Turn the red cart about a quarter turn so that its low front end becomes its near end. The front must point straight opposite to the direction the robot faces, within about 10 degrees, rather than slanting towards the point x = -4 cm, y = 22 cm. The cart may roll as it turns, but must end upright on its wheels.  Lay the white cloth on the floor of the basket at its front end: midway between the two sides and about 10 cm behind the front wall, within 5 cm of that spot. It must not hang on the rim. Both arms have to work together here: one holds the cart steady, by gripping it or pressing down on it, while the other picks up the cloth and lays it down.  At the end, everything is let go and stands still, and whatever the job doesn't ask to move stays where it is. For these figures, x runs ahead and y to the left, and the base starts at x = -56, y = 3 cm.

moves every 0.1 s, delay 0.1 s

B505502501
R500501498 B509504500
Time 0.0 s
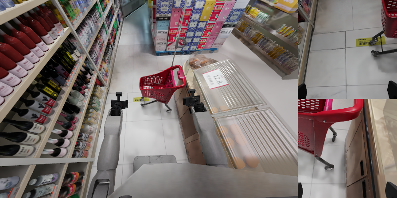C558 R593680367508561579598483504089e586650216 L440682361487562577599515504089e455650212 E500558

R500501498 B514505500
R500501499 B517507500
R501501499 B518507500
B519508500
B519508500
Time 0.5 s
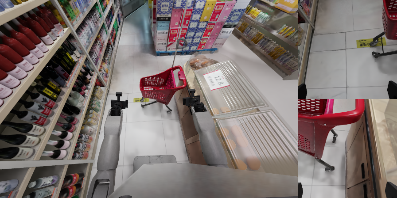C558 R588681370507561579598483504089e582651219 L435683364487562577599515504089e451651214 E500558

B519508500
B519508500
B519508500
B518507500
B518507500
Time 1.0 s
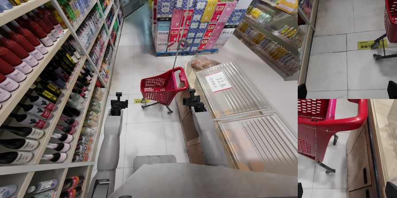C558 R592679369508561579598483504089e586649218 L440681363487562577599515504089e455649213 E500558

B518507500
B519508500
B519508500
B519508500
B519508500
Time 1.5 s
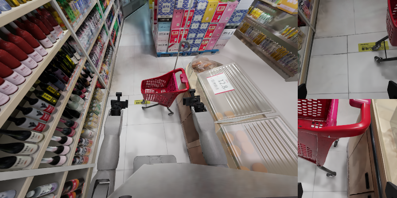C558 R593685369507561579598483504089e587655218 L440687363487562577599515504089e456655212 E500558

B519508500
B519508500
B518508500
B518508500
B518507500
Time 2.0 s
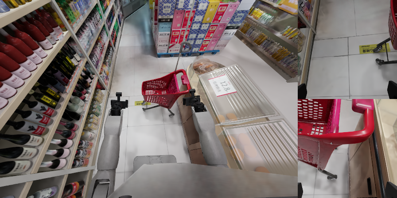C558 R583682367508561579598483503089e575652216 L430684363488562577599515503089e444652212 E500558

B519507500
B519507500
B519508500
B519508500
B519508500
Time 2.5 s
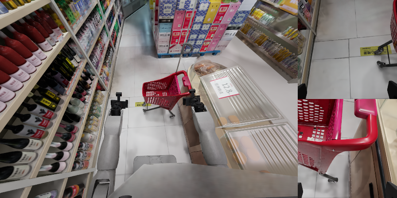C558 R589682369507561579598483504089e584651218 L437683362487562577599515504089e452652212 E500558

B519508500
B518508500
B518508500
B518508500
B519507500
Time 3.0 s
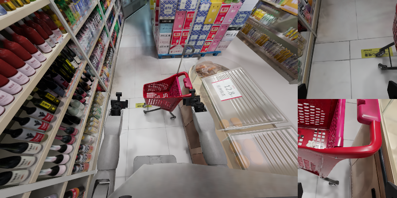C558 R588682368507561579598483504089e582652216 L435684361487562577599515504089e451652211 E500558

B519507500
B519507500
B519508500
B518508500
B518508500
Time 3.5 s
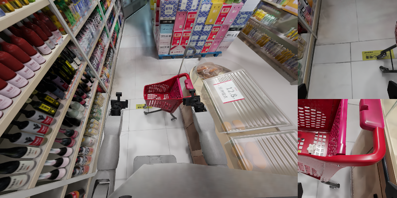C558 R590684367508561579598483504089e584654216 L437686361487562577599515504089e452654211 E500558

B519508500
B519508500
B519508500
B519508500
B519508500
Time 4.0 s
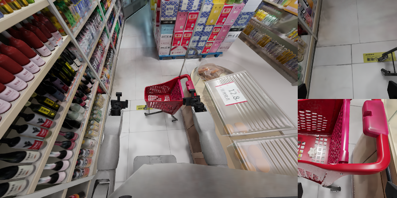C558 R587682367507561579598483505089e582652216 L434684360487562577599515505089e451652210 E500558

B518507500
B518507500
B518507500
B519508500
B519508500
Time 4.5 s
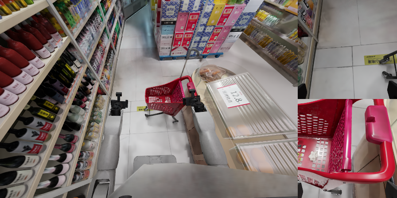C558 R591685363507561579598483504089e585655212 L438687357487562577599515504089e454656207 E500558

B519508500
B519508500
B519508500
B519508500
B519508500
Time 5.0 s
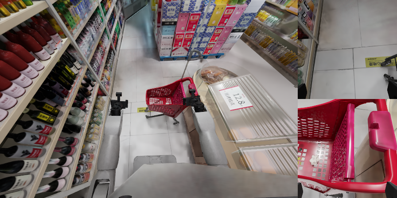C558 R591685371507561579598483504089e586655220 L439687364487562577599515504089e455655214 E500558

B519508500
B518508500
B518507500
B518507500
B518507500
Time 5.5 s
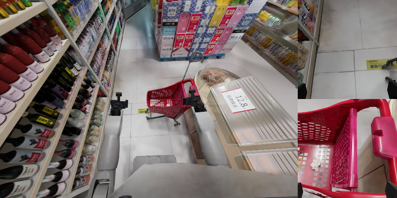C558 R588684368507561579598483505089e583654217 L435686361487562577599515505089e452654210 E500558

B519508500
B519508500
B519508500
B519508500
B519508500
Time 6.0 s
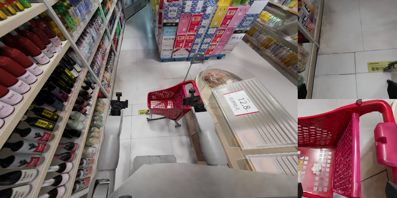C558 R589682370507561579598483505089e584652219 L436684363487562577599515505089e452652213 E500558

B519508500
B519508500
B514506500
B509504500
B505502500
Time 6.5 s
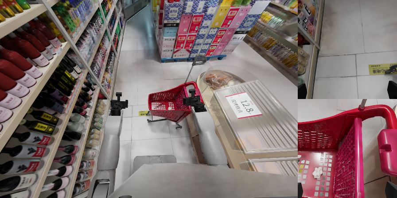C558 R588682367507561579598483505089e584652216 L436684360487562577599515505089e452652210 E500558

hold
hold
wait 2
R501499500499498499500 L502500499
R503498499498496499500 L504499497500501500500
R508495497496491497500 L510496494499503499500
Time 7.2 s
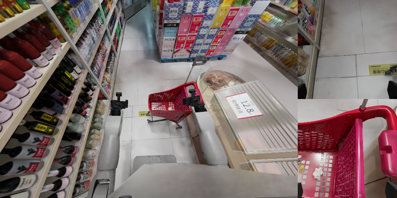C558 R589682366505562578598483507089e588651216 L437684360487562577599515504089e452652209 E500558

R512493496494487495500 L514495491499505499500
R517491496493485494500 L516496489499505498500
R521490496493485494500 L515496488499505498500
R520488497493485494500 L516496487499505499500
R517488497493484494500 L517495488499505499500
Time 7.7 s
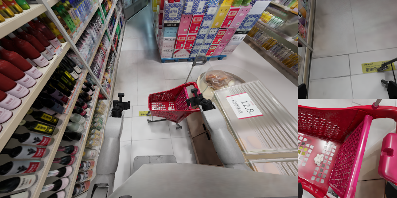C558 R593679364491571570592478534089e609645218 L445681356495563578599513496089e451652205 E500558

R517489497493483493500 L516495488498505498500
R519489496493483493500 L515495488498505498500
R520488496492483493500e553467516 L515494489499505499500
R521487497492483493500e550465518 L516495488499505499500
R521486499493483493500e546464519 L517496488499505498500
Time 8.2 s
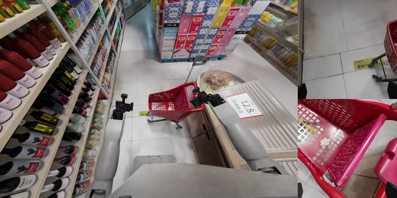C558 R597675361479581555576478561089e631633225 L453678351504564576599510487089e449651201 E500558

R522487499493484493500 L516495488499505498500
R521487499494484493500 L516495488499505499500
R520487499494484494500 L516495488499506499500
R518488498494485494500 L516495488498506498500
R519488499494485494500 L515495488498505498500
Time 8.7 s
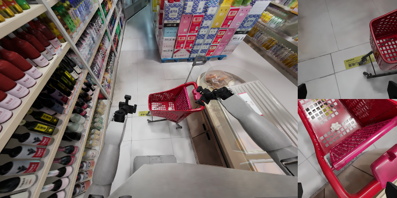C558 R604671358473589537553481583089e647618233 L462675345513565575597506477089e446651197 E500558

R519487500494485494500 L515494489499505499500
R519487500494485494500 L517495489499505498500
R518486501494485495500 L516496488499505498500
R517487500494485495500 L516495488499505499500
R517487501494486495500 L516495488499505499500
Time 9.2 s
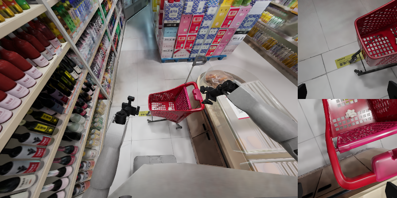C558 R611667355473595518526489596089e654607241 L470672341521566572595504469089e444650195 E500558

R514489500495487495500 L514496490499504499500
R511491502497491496500 L509497493499503499500e490498499
R509493501497492497500 L508498494499503499500e489498500
R507495499497493498500 L505498495
R507496499497494498500 L504497496499502500500
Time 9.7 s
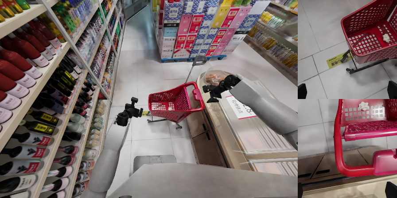C558 R615664355477597506508496600089e655602247 L476670337527566570593501464089e441649193 E500558

R507495499497494498500 L505498495
R506497500498495498500 L505499496500502500500
R505497501499496499500 L505498496
R506497499498495498500 L505499496499502499500
R505498499498497499500 L503499497
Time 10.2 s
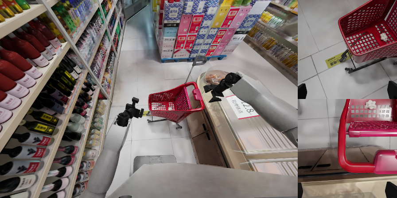C558 R617662354479598500499500600089e655601249 L479669336529566569592501461089e440649193 E500558

R503498501
R502499501
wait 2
R501507500e500507500 L500507500e500507500
R500514501e500514500 L500514500e500514500
R500521500e500520500 L500520500e500520500
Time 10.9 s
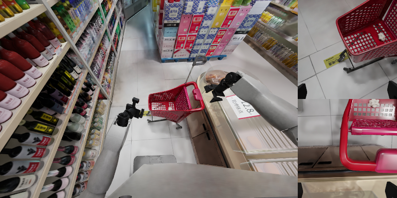C558 R618663354480598499498500600089e655602249 L479670335529567569592500461089e440651193 E500558

R500522500e500522500 L500523500e500522500
R500523500e500523500 L500523500e500523499
R499523500e500523500 L500523500e500523500
R499523500e500523500 L500523500e500523499
R499523500e500523500 L500523500e500523499
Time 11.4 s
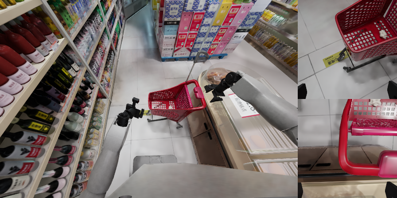C558 R617664353480598500498500600089e654603248 L478672335530567568592500460089e438651193 E500558

R499523500e500523500 L500523500e500523500
R499523500e500523500 L500523500e500523499
R500523500e500523499 L500523500e500522500
R500523499e500523499 L500523500e500522499
R500523500e500523499 L500523500e500523499
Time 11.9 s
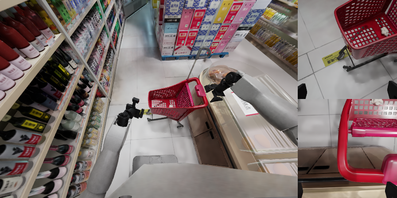C558 R616663352480598500499500600089e652602247 L476671334530567568592500460089e436651193 E500558

R500524500e500523499 L500523500e500523500
R500523500e500523500 L500523500e500523499
R500523500e500523499 L499523500e500523500
R500523499e500523499 L500523500e500523500
R500523500e500523499 L500523500e500522500
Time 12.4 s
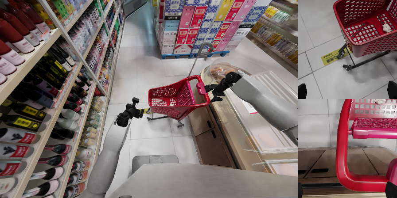C558 R617663359480598499498500600089e655601254 L478670339529567569592500461089e439650197 E500558

R500523500e500523499 L500522500e500522500
R500523500e500522500 L500523500e500522500
R500523500e500523499 L500523500e500523500
R500523499e500523499 L500523500e500523500
R500517500e500517499 L500517500e500517500
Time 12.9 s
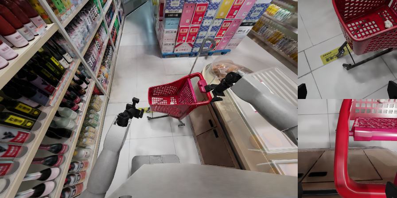C558 R617665354480598500498500600089e654602249 L478672335530567568592500460089e438651193 E500558

R500511500e500511499 L500511500e500511500
R500506500e500506499 L500506501e500506500
R500505499e501505499 L500504500e500506500
R500506499e501505499 L500504500e500506500
R500505500e501505499 L500505500e500506500
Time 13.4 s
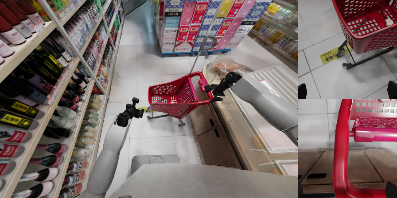C558 R612666354480598499498500600089e649604249 L473674334529567568592500461089e434653192 E500558

R500505500e500505500 L500505500e500505500
R500505500e500505499 L500504500e500505500
R500505499e501505499 L500504500e500506500
R499505499e501505499 L500504500e500507500
R500505500e501506499 L500505501e500507500
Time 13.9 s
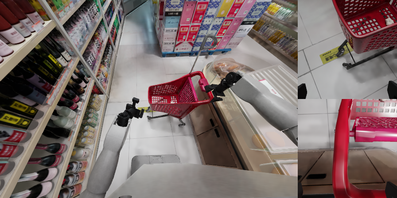C558 R613667354480598499498500600089e649604249 L473674334529567568592500461089e434653192 E500558

R500505500e500505499 L500505500e500505500
R500505500e501505499 L500504500e500505500
R500503500e501504499 L500504500e500505500
R500503499e501504499 L500503500e500505500
R499504499e501503499 L500502500e500505500
R500503499e502503499 L500503500e500505500
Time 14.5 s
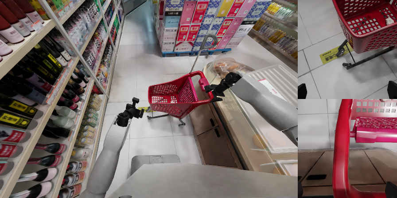C558 R615664353480598499498501600089e651601249 L475670335530567568592500460089e435650193 E500558

Re502503500 L500503500e500505500
R500502500 L500502500
R500502500
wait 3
R500506500500500499500
R499510499500500498500
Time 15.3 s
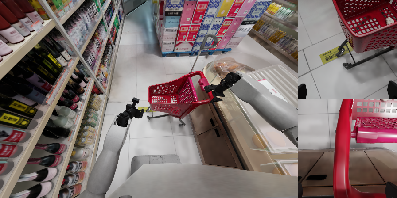C558 R615664353480598499498501600089e651602249 L475670335530567568592500460089e435650193 E500558

R498521497500500497500
R497527497500500497500
R497526495499500497500
R497522496
R498516499500501498500
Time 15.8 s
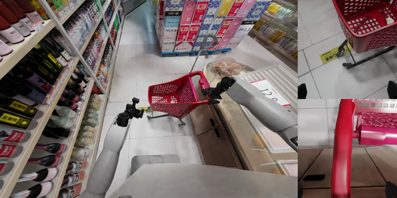C558 R614673352485599499497500600089e649605249 L475670335530567568592500460089e435650193 E500558

R500515499
R499513499500501498500
R498512498
R498511497
R499510498500500499500
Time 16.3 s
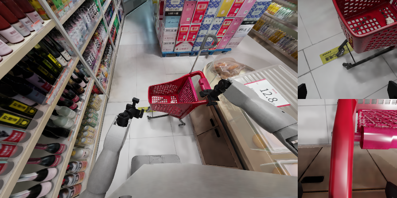C558 R614678353487599500498499600089e648606249 L475670335530567568592500460089e435650193 E500558

R500510498
R499510498499500498500
R498508498
R498505499500500500492
R499502500500501500492
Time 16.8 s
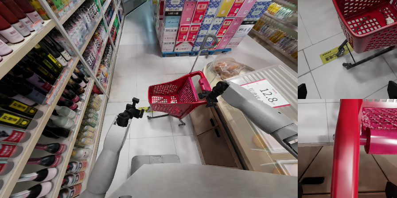C558 R614681352489599500498500600086e647607249 L475670335530567568592500460089e435650193 E500558

R500501500500501500485
R500501500500500500485
R500501500500500500485
R500501500500500500485
R500501500500500500485
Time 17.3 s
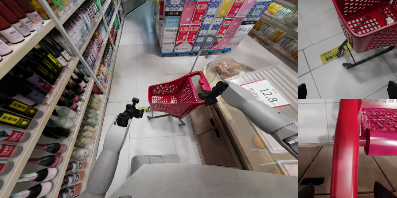C558 R614681352489599500498500600058e647608249 L475670335530567568592500460089e435650193 E500558

R500501500500500500485
R500501500500500500485
R500501500500500500485
R500501500500500500485
R500501500500500500485
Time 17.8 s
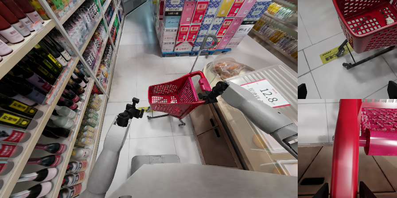C558 R614681352489599500498500600028e647608249 L475670335530567568592500460089e435650193 E500558

R500501500500500500485
R500502500500500500485
R500502500500500500492
R500501500500500500492
R500501500500500500492
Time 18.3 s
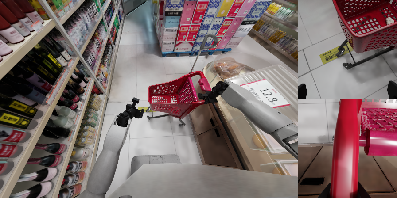C558 R614681352489599500498500600025e647608249 L475670335530567568592500460089e435650193 E500558

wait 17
R500501501500499500490
R499503502500498499490 L500503500
R499505504500495498490 L500505500
R499504507500491497490 L499506500
R496505510500487496490 L500506500
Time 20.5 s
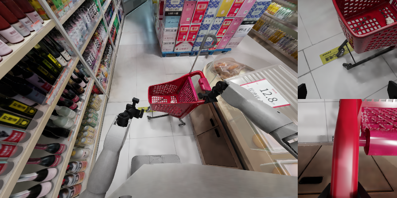C558 R615681354491600501495498600025e646607251 L475671335530567568592500460089e435650193 E500558

R492507510499484495490 L500506499
R487505512499481495490 L500507499
R481504513499478495490 L500507499
R476506514500477495490 L500507499
R473505516500477495490 L501507499
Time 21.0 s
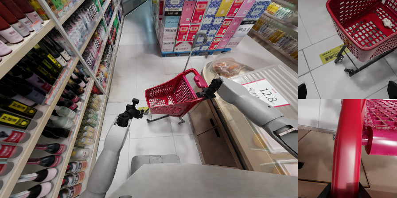C558 R613681363500600503470497595026e641608259 L475673335530567568592500460089e435650193 E500558

R470506518500478495490 L501507499e494500500
R470506519500478495490 L500507499e493500500
R469506519501478494490e480506522 L500506499
R466504524502475493490 L497506501
R463505522502480495490 L499506501
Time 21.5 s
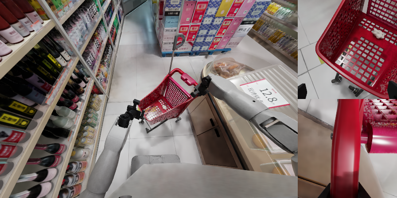C558 R601681374508599509439498579024e634609268 L476675335531567568591499460089e434649193 E500558

R462508517501482496490 L499506501
R463505517502483496490 L499506500
R460508521503479494490e475506521 L499505500
R459502529505479493490e473505524 L499505500
R454499519503482496490 L499506500e494500501
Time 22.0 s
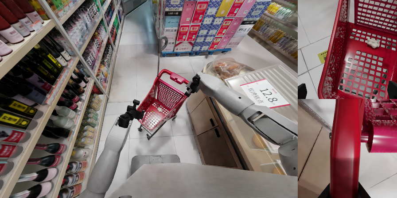C558 R591679384512598517422499562024e628608276 L479675335530566568592499460089e437648192 E500558

R455502511501483498490 L500507500e493500501
R456504512502482498490 L500507500
R460505512502484497490 L498504501
R463506512503486497490 L499504500
R463507511503487497490 L500504500
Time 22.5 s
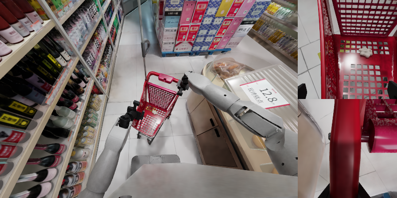C558 R570679389508597524408498540024e618609283 L478677335530567568592500460089e436647192 E500558

R466508510503487497490 L500506500
R466510508502488498490 L500506500
R464507506502488498490 L500506500
R462508503501487498490 L500506500
R459511501501487498490 L500506500e493500502
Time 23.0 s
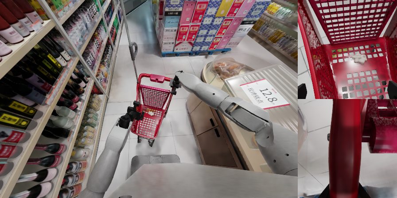C558 R555679396506594532403498524024e609609288 L478679335530567568592500460089e436647192 E500558

R458510500501486498490 L501508500499499501500e496500502
R457509499501486498490 L502511499498498501500
R460507498501487498490 L505516499497496502500
R464506497501489498490 L510521496495494501500
R473508497500491498490 L516528493492492502500
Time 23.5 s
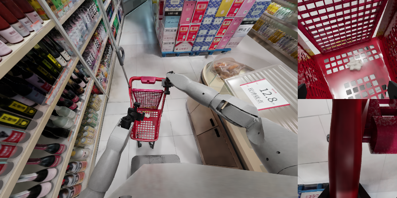C558 R536679398500593538400498504024e601608293 L479685334525570567594501465089e440648193 E500558

R479510498500493499490e491496508 L519531491490490502500
R489511498500496499490e495495507 L519536493489490502500
R496509497 L519537495489490502500e539507508
R499508495499499499490 L513532498491492502500e528505509
R501508495 L510531502492494501500
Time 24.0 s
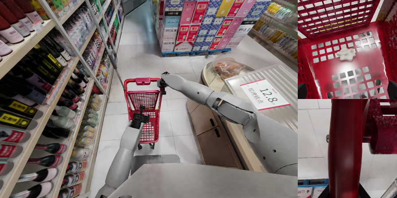C558 R528679399497592540400498497024e598607295 L487702331511582557598500481089e457651195 E500558

R501507495 L504537504491494501500
R501507495 L501541505490494502500
R501507495 L503535505491495501500
R501507495e502496503 L505528506493496500500
R501506495e503495503 L503524506495497500500
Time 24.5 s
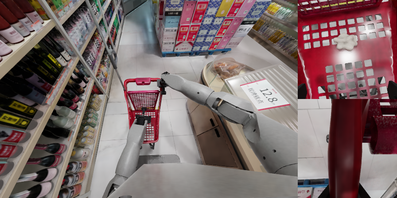C558 R528679399497592540400498497024e598606295 L487719333505589545599500489089e465652202 E500558

R502504496 L500522505496497500500e498502516
R501505496 L500519503496498500500e495502514
R502505496 L499513504497499501500
R502505496 L496511504
R502504496 L498511503498499501500
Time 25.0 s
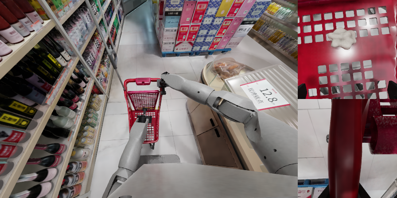C558 R528679398497592540400498497024e598605296 L487727334503592539600500492089e467652209 E500558

R502504496 L499513501e494501509
R502504497 L500511502498499500500e492501510
R501505498e501496503 L500510504498499500500
R500504498e500496504 L496507504
R500501499 L497504503
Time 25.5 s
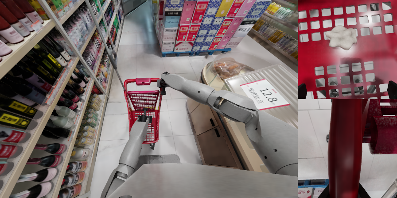C558 R528679398497592539400498497024e599604297 L488732334502593536600500494089e466652212 E500558

R500501499 L500504501
L500505500
R500500500 L500500500
L500500500
hold
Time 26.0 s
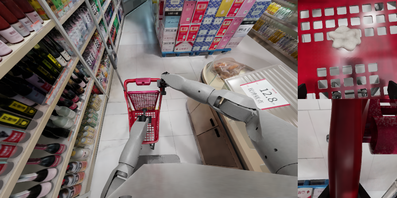C558 R528679398497592539400499497024e599603297 L487733334502593536600500494089e466652214 E500558

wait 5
L500506505
L499511509
L499518519501500500500
L499523527502500499500
L499520525e494498531
L497521524502500500500e494497532
